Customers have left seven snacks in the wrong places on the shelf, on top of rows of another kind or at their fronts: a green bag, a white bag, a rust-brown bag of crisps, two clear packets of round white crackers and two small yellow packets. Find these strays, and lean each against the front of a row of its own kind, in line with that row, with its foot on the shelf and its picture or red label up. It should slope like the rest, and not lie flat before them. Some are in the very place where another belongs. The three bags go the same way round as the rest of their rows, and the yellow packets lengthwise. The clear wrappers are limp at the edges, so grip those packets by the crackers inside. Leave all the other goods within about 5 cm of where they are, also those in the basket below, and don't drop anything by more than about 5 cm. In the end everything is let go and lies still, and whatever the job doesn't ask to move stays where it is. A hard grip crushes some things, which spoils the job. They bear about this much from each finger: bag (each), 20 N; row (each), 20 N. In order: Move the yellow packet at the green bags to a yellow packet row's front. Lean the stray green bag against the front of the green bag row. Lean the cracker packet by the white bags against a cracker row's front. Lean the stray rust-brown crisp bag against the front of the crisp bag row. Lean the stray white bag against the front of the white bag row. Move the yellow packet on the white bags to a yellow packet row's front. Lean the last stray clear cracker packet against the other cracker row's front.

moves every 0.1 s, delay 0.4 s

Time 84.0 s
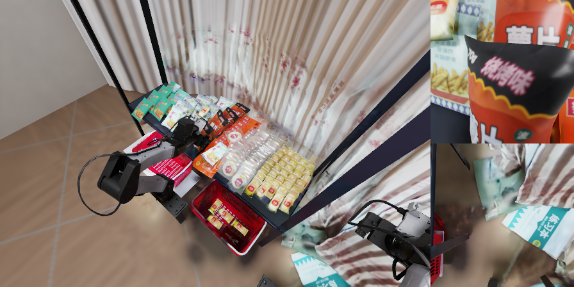C554 R616646273528589535576502435094 L483687402534554577583521449093

hold
hold
L502506485493503502500
L505512471487506503500
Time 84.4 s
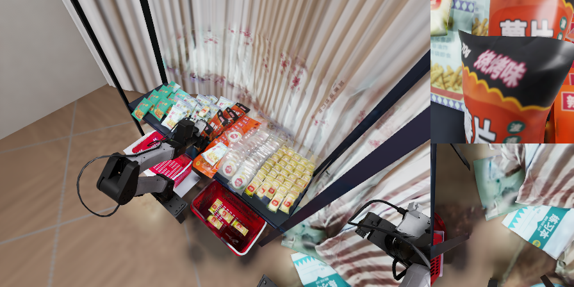C554 R616646273528589535576502435094 L483687401534554577583521448093

L509509461484509502500
L512504458483510501500
L515498458483510500500
L519492459484511499500
L521495464484510500500
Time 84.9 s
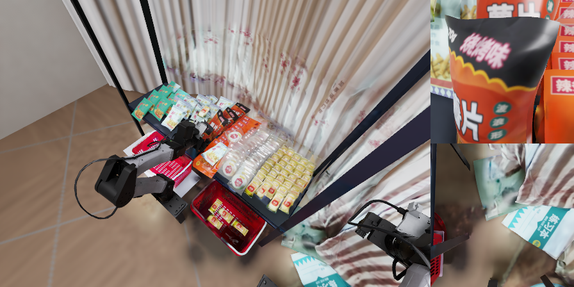C554 R616646273528589535576502435094 L483690396536559572580520444093

L522499469484510502500
L519507483484506505500
L516513494485503507500
L510511500490501505500
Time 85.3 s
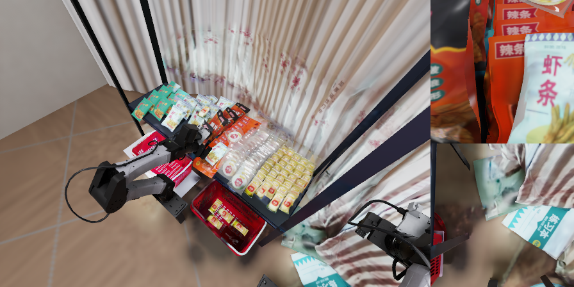C554 R616646273528589535576502435094 L488690383543569558573512432093

L506505500494500502500
L505495500
L506493501
L506493501
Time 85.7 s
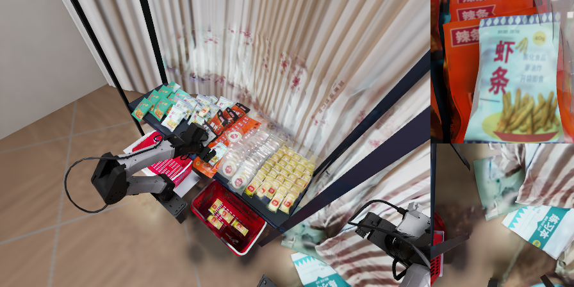C554 R616646273528589535576502435094 L494693378542579545567506426093

L506493501
L505494501
L503497500
hold
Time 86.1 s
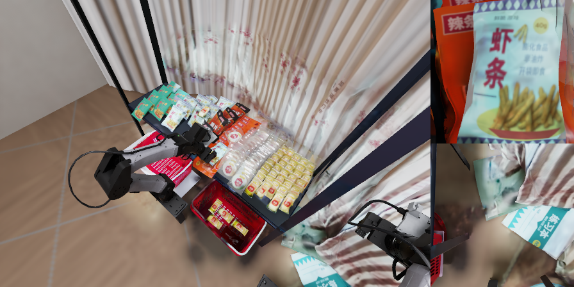C554 R616646273528589535576502435094 L494695378540581542567506426093

hold
hold
hold
hold
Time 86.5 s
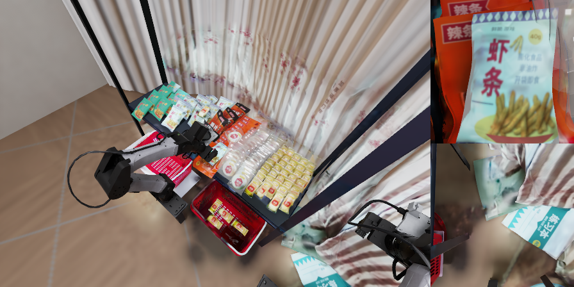C554 R616646273528589535576502435094 L495693378542580542567504426093

hold
L510504507498501502500
L520508514495502505500
L525515518493502507500
L524520517492502507500
L514523510493501507500
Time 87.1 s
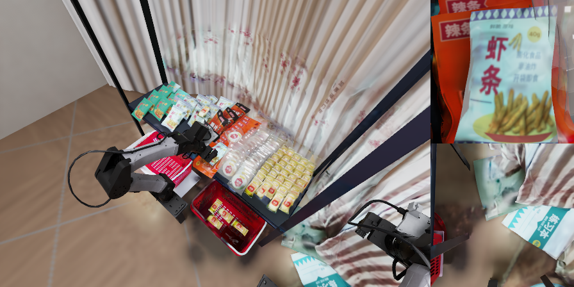C554 R616646273528589535576502435094 L495693378541581541567504426093

L507526505493501507500
L502526500494500507500
L500524499494500506500
L500520499495500505500
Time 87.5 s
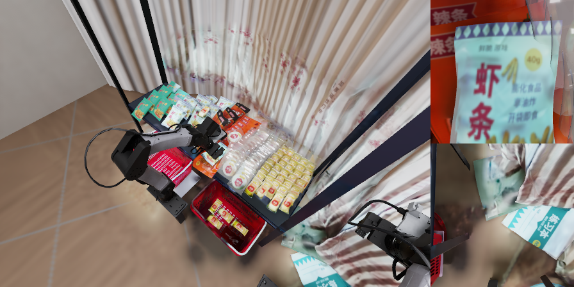C554 R616646273528589535576502435094 L502699383535588533565502424093

L499518500496500504500
L499512500498500503500
L499507500
L500502501500500500495
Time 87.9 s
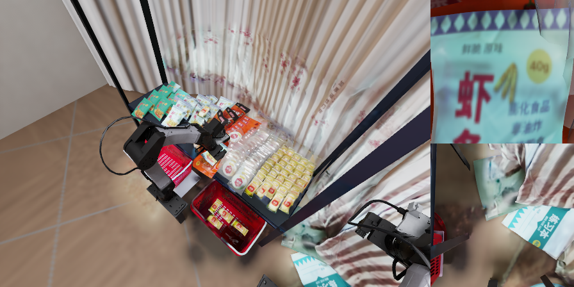C554 R616646273528589535576502435094 L504707383528593525565501424093

L500502501500500500495
L500502501500500500495
L500502501500500500495
L500501501500500500495
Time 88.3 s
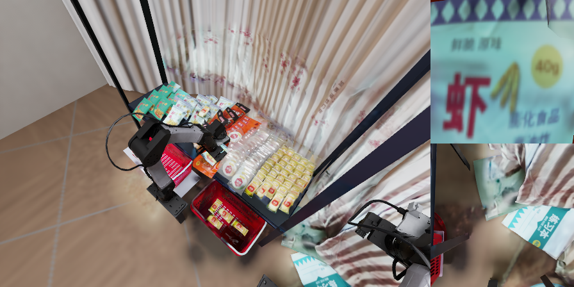C554 R616646273528589535576502435094 L503711383525594523565501424092

L500501501500500500495
L500500501500500500495
L500500501500500500495
L500500501500500500495
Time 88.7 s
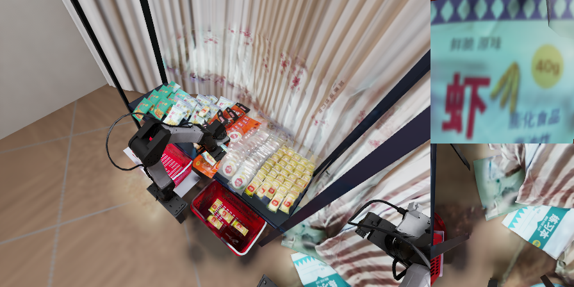C554 R616646273528589535576502435094 L503711383525594522565501424085

L500500501500500500495
L500500501500500500495
L500500500500500500495
L500500500501500500495
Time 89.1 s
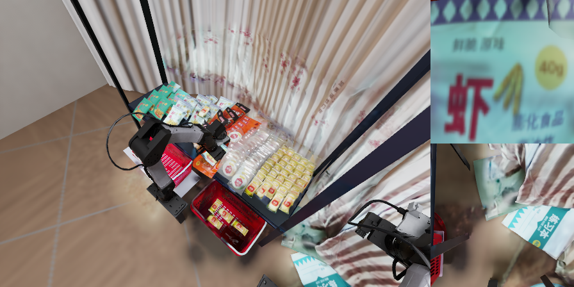C554 R616646273528589535576502435094 L503711383525594522565501424078

L500500500501500500495
L500500501501500500495
hold
hold
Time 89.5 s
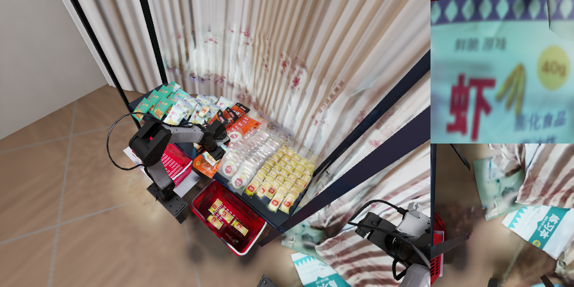C554 R616646273528589535576502435094 L503711383525594522565501424072

hold
hold
L499487500503500497500
L498475500506500494500
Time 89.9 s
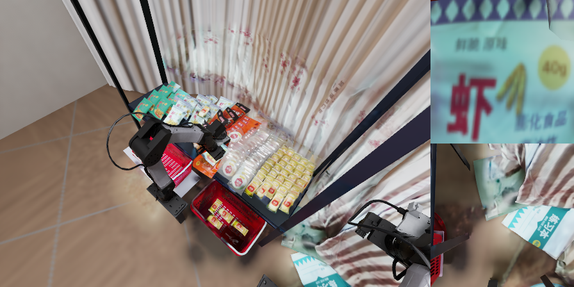C554 R616646273528589535576502435094 L504711383525594522565501424069

L498463500509500491500
L498457499511500489500
L496472497507500493500
L495489496503500497500
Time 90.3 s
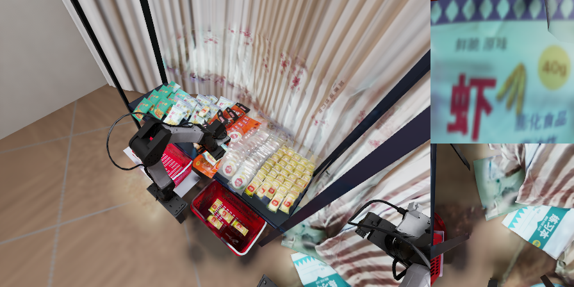C554 R616646273528589535576502435094 L504710384526594524565501424069

L494501495
L494503495
L495501496
L496500497
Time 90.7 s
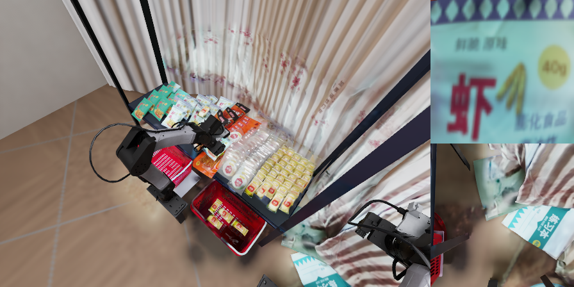C554 R616646273528589535576502435094 L505698385536587533565502424069

L497499498
L498498499
L498498499
hold
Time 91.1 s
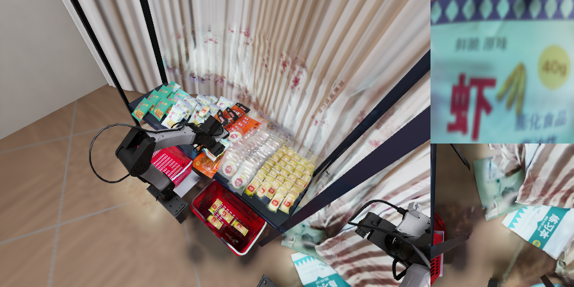C554 R616646273528589535576502435094 L504699384536588533565502424069

hold
hold
hold
L495488495501502499500
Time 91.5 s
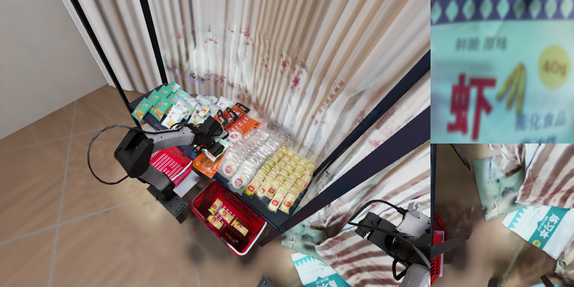C554 R616646273528589535576502435094 L504698384536587533565502424069

L490475491502504497500
L479456500507504491500
L470445512510503487500
L460453530512502487500
L458466540511503488500
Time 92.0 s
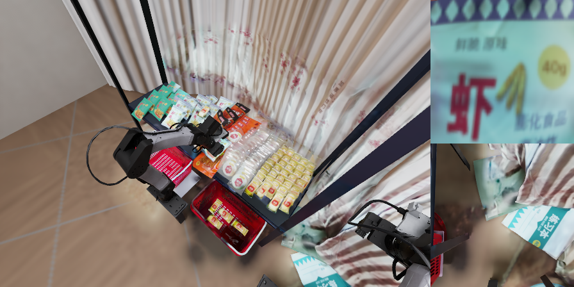C554 R616646273528589535576502435094 L504696383537586534565502424069

L457479551512503489500
L459481559514504488500
L462487565516504488500
L463492568517503489500
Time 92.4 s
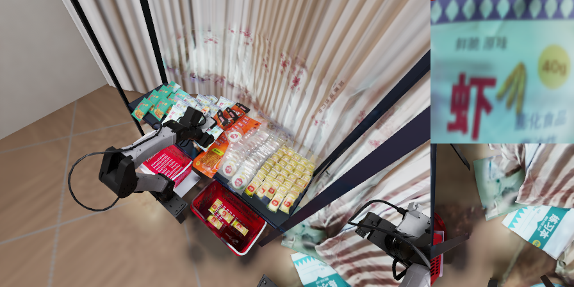C554 R616646273528589535576502435094 L491680390546575547569503427069

L472493562519503491500
L480492556520503492500
L490492545521504494500
L495496536520503496500
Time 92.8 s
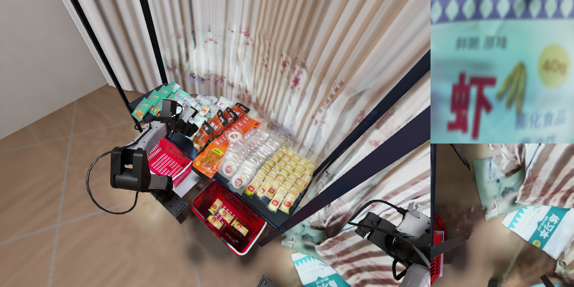C554 R616646273528589535576502435094 L471681408548568555575500434069

L500503526518502497500
L501510521515501497500
L504520518510502497500
L506526517505502497500
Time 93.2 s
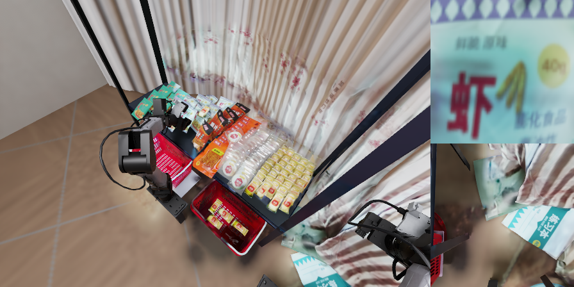C554 R616646273528589535576502435094 L462683422550557565577504437069

L509530517500503497500
L511531517497503497500
L512528516496503497500
L514523516496504497500
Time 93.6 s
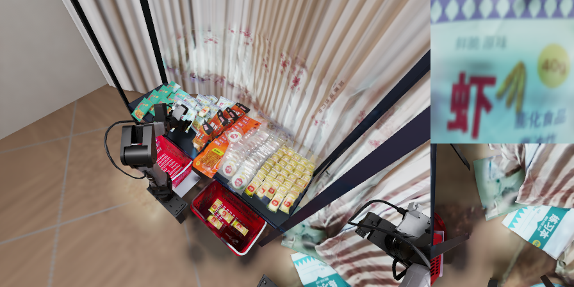C554 R616646273528589535576502435094 L462689426551551570577509437069

L513513518498503497500
L511508519499503497500
L509503515500502497500
L507500512501502497500
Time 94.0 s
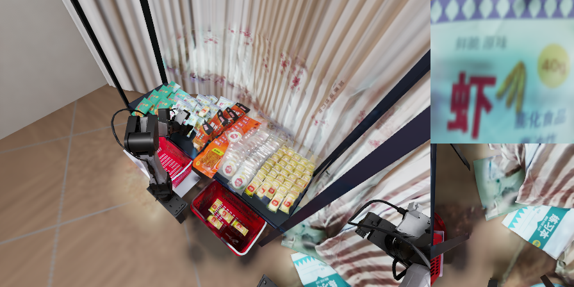C554 R616646273528589535576502435094 L463702428552556565576504436069

L506498509501502497500
L506497509502502497500
L506497509502502497513
L506497509502502497513
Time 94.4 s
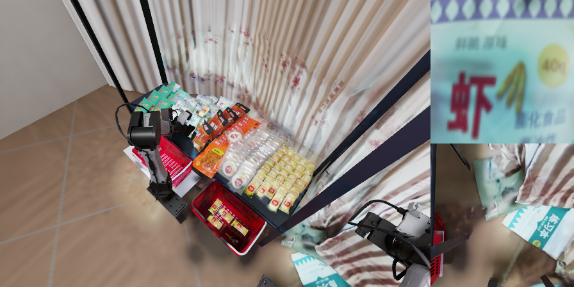C554 R616646273528589535576502435094 L465706431553558562575502434069

L506498507501501497508
L504498504
L503500501
hold
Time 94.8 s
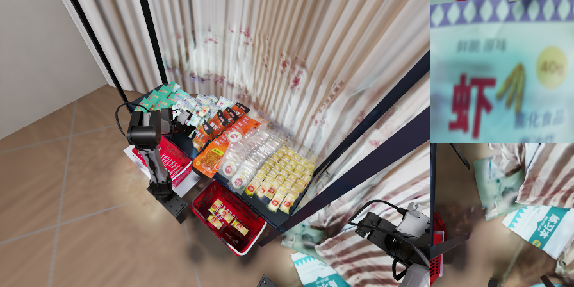C554 R616646273528589535576502435094 L465706431554557562575502434078

L497491497502499500500
L493479493506498501500
L490466490509497501500
L487455486512496501500
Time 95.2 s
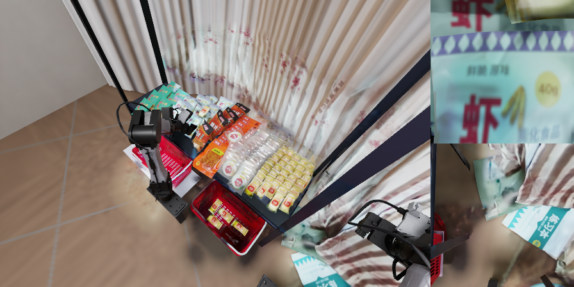C554 R616646273528589535576502435094 L467705433555555563575501433082

L486455486513496501500
L484462486511495501500
L487479489506496501500
L491491491502497501500
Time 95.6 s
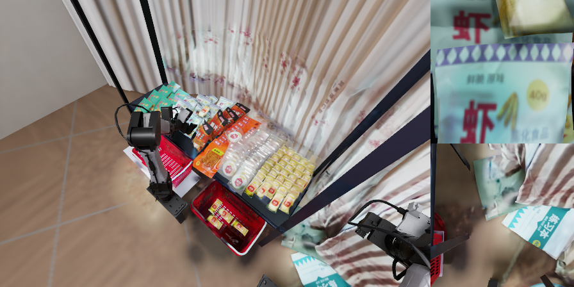C554 R616646273528589535576502435094 L467700432555552565575504434082

L493499493
L494501493
L494501493
L494501493
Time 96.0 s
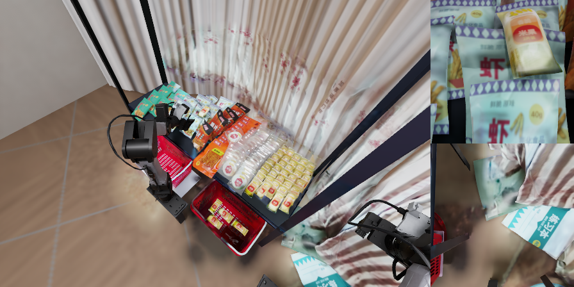C554 R616646273528589535576502435094 L464688430553544573576512436082

L495501493
L496502495
L498503497
L498503499
L499503499
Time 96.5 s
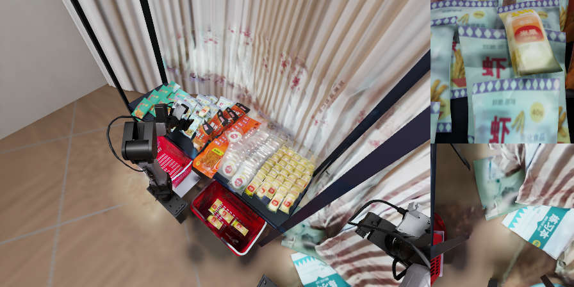C554 R616646273528589535576502435094 L463687429553543573577513437082

hold
hold
hold
hold
